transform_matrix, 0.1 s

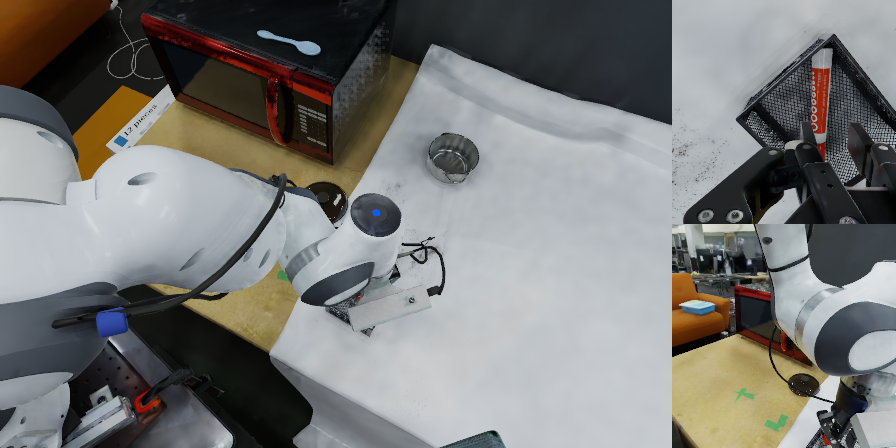R 532 -278 85, 0 0 -100, -85 53 0, 31. Camera 286 -415 943, 34 29 -89, 65 -76 0
matrix: -0.527 -0.850 0.002 0.532 -0.850 0.527 -0.002 -0.278 0.000 -0.003 -1.000 0.085; gripper: 0.031

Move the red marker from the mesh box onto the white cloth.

matrix: -0.526 -0.851 0.002 0.532 -0.851 0.526 -0.003 -0.276 0.001 -0.004 -1.000 0.060
